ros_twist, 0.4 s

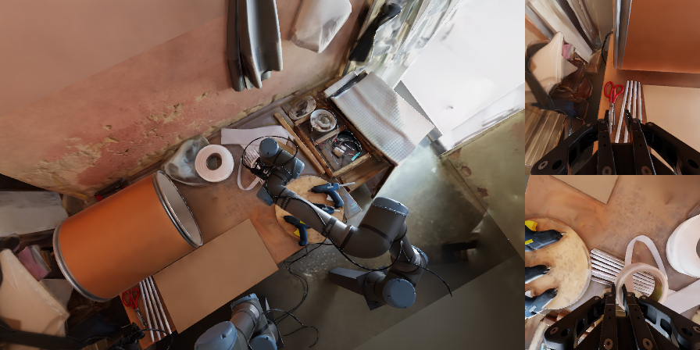R 709 17 162, -1 0 -100, 79 61 0, 14. L 250 813 150, 59 17 -79, 28 -96 0, 32. Camera 345 183 1400, 27 -10 -96, -34 -94 0

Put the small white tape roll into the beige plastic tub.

right_twist: {linear: {x: 0.118, y: -0.173, z: -0.009}, angular: {x: 0.00, y: 0.00, z: 0.00}}
right_gripper: {position: 0.000}
left_twist: {linear: {x: 0.000, y: 0.000, z: 0.000}, angular: {x: 0.00, y: 0.00, z: 0.00}}
left_gripper: {position: 0.033}
